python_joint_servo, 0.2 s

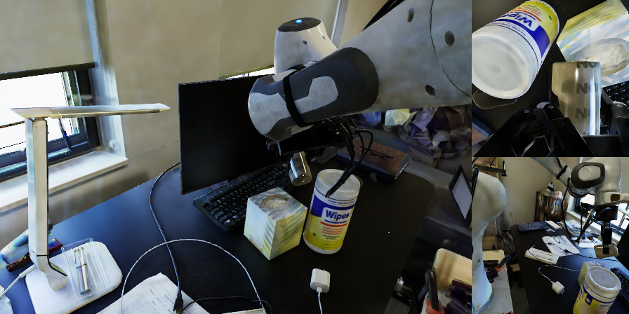R joints 90 49 -95 -138 38 130 16, 478 -97 250, 1 -35 -94, 73 64 -24, 43. Camera 235 516 616, 50 -72 -48, -80 -60 7
arm.servo_j([1.565, 0.854, -1.653, -2.410, 0.672, 2.266, 0.282])
arm.gripper.move(0.043)

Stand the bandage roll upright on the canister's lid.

arm.servo_j([1.751, 1.207, -1.639, -2.603, 0.727, 2.449, 0.608])
arm.gripper.move(0.002)
